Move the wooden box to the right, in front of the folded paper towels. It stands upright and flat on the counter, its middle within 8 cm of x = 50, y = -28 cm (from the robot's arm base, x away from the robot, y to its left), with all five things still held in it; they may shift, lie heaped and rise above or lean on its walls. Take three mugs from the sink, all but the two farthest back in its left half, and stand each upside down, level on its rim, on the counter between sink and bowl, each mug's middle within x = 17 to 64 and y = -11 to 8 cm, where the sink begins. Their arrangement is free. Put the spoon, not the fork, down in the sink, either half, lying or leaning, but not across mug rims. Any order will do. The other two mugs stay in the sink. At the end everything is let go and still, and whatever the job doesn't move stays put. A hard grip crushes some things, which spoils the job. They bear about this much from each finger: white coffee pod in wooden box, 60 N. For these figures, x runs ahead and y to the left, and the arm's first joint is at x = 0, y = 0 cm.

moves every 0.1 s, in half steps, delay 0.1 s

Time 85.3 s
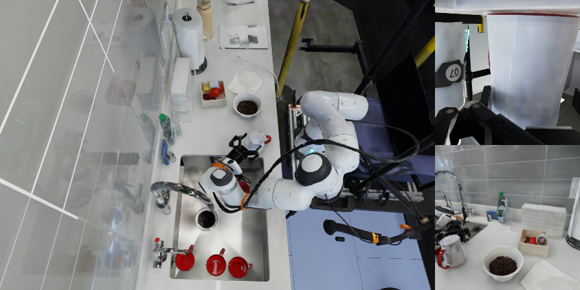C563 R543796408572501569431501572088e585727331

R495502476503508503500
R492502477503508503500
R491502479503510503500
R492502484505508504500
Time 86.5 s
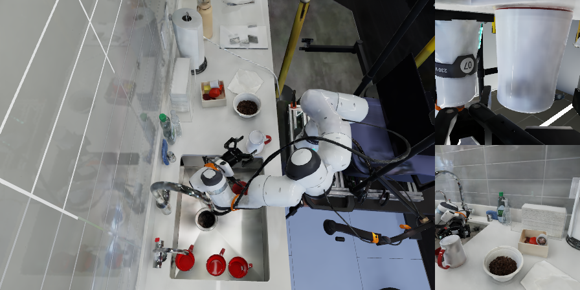C563 R538794402578502563437501578088e577726335

R488492487506502502500
R488492487506502502500
R488490487506500502500
R486490486506500502500
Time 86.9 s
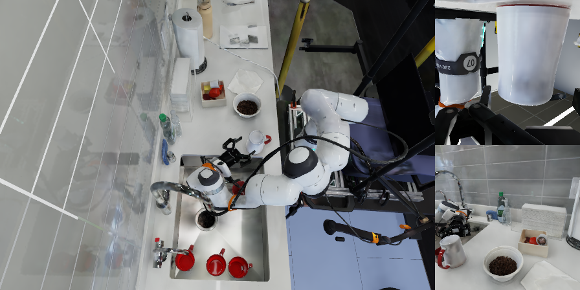C563 R536793400579502561439501579088e575726336

R485488485506500500500
R485488485506500500500
R485490485506500500500
R485490485506500502500
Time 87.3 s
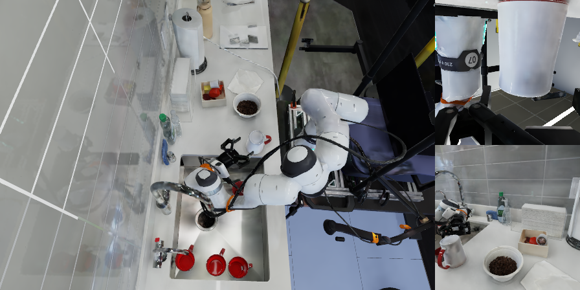C563 R534792399579502561439502579088e573726337

R485490485506500502500e485492509
R487490488507498503500
R491494490506498500500
R497496492506498500500
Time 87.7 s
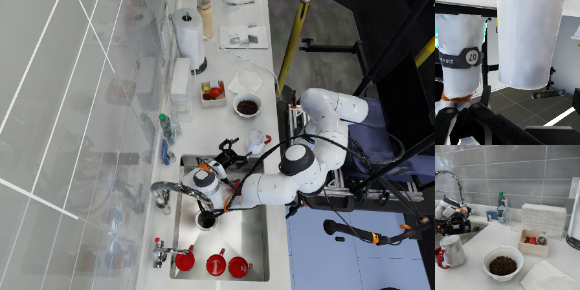C563 R532791397580502560439501580088e572726338

R500500494506500500500
R502500494506500500500
R502502494506498500500
R502502496
